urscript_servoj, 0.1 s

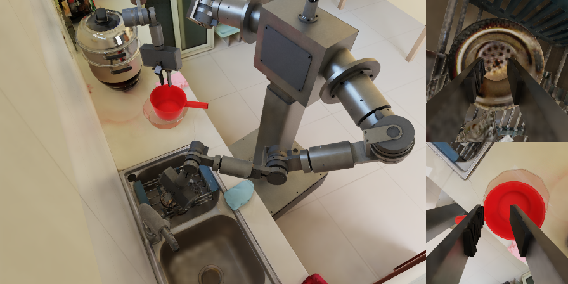R joints 46 64 -50 -101 128 60 32, 445 -323 270, 5 17 -98, 54 -84 -12, 29. L joints 32 109 -59 -30 -7 73 -58, 686 23 -34, 30 -22 -93, 12 -96 27, 26. Torso joints 35. Base. Camera 899 629 1228, -36 -48 -80, -80 60 0
servoj([0.8012, 1.1200, -0.8724, -1.7599, 2.2375, 1.0499, 0.5608]) # right
rq_move(177) # right
servoj([0.5522, 1.8984, -1.0359, -0.5283, -0.1251, 1.2769, -1.0191]) # left
rq_move(186) # left
set_torso([0.035])
set_base([0.000, 0.000, 0.0000])

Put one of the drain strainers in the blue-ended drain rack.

rq_move(180) # right
servoj([0.5522, 1.8984, -1.0359, -0.5258, -0.1251, 1.2730, -1.0191]) # left
rq_move(97) # left
